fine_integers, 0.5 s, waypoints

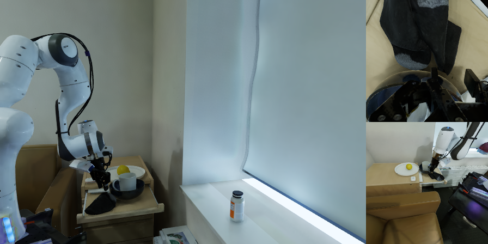R 477 179 76, 22 1 -97, -4 100 0, 39. Camera -204 -846 553, 79 61 -13, 61 -79 0
47671,17878,7562,-564,29150,25,3883

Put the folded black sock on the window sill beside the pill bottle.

48144,17865,6202,-563,29101,52,3874
